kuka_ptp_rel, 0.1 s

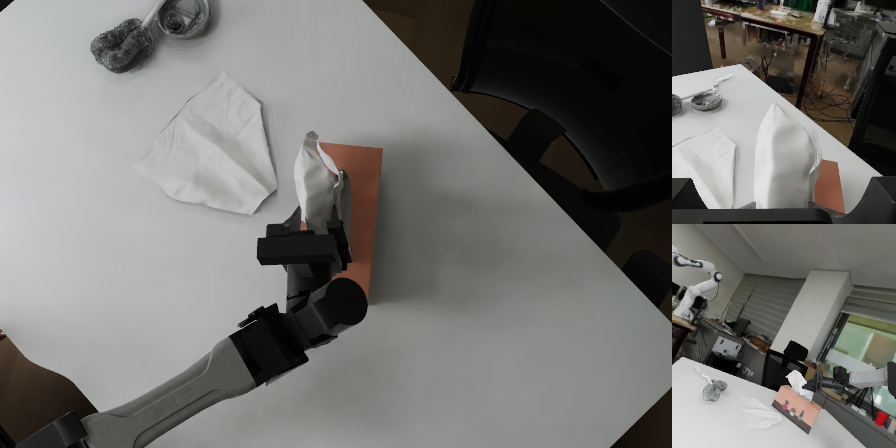R joints -10 148 122 -10 -54 -38, 641 10 183, 61 72 -34, 78 -61 13, 45. Camera 588 -94 1220, 6 7 -100, 76 -64 0

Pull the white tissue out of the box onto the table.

PTP_REL {A1 -0.03, A2 -0.17, A3 0.56, A4 -0.79, A5 -0.08, A6 -0.06}
GRIP(38.8)
